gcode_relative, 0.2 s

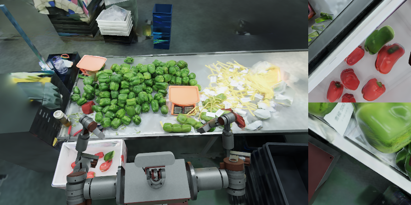R 433 -407 126, 29 18 -94, 50 -86 -1, 84. L 435 426 136, 6 -7 -100, -71 -70 0, 84. Camera -134 -2 1368, 57 -2 -82, -7 -100 -3

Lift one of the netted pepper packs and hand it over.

T1 G91 G1 X38.1 Y13.7 Z-0.5 A1.2 B-2.2 C13.9 S84.0
